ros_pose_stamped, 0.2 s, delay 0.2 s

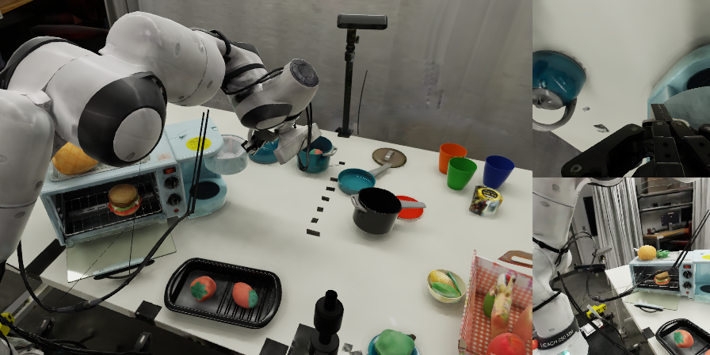R 699 -235 168, 37 41 -83, -84 54 -11, 1. Camera -211 -453 783, 78 16 -60, 20 -98 0
pose: {position: {x: 0.6992, y: -0.2351, z: 0.1683}, orientation: {x: -0.472, y: 0.833, z: 0.089, w: 0.275}}
gripper: {position: 0.0006}

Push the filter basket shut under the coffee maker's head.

pose: {position: {x: 0.6395, y: -0.1891, z: 0.1703}, orientation: {x: -0.534, y: 0.760, z: 0.202, w: 0.310}}
gripper: {position: 0.0001}
